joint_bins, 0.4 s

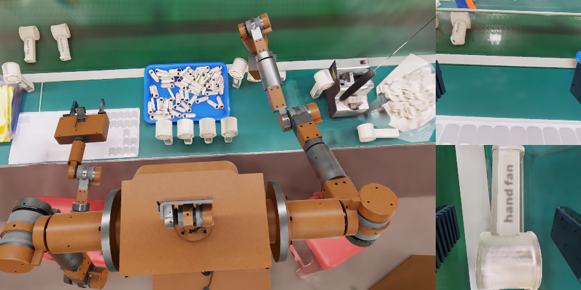R joints 154 -99 -100 -38 -19 102 106, 615 -264 90, 7 -38 -92, -99 11 -12, 64. L joints -66 -89 103 -130 22 38 -19, 468 392 145, 94 1 -35, 2 -100 3, 88. Camera -49 -39 1253, 29 -2 -96, -5 -100 0

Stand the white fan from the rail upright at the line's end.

110 139 132 118 135 105 127 167 128 128 128 128 128 128 128 255
